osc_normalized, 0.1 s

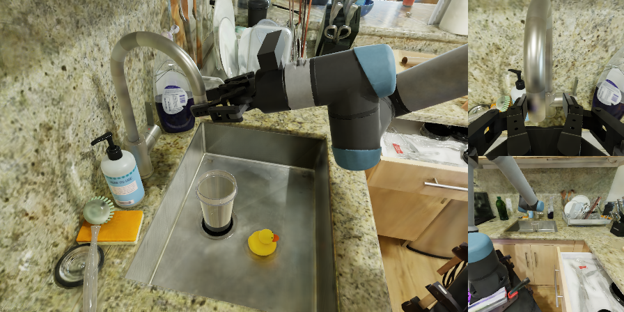R 482 520 397, 57 74 -35, 79 -61 0, 45. Camera 57 656 673, 67 -31 -68, -41 -91 2

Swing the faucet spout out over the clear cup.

[0.007, -0.008, 0.002, -0.002, -0.003, 0.006, -0.07]
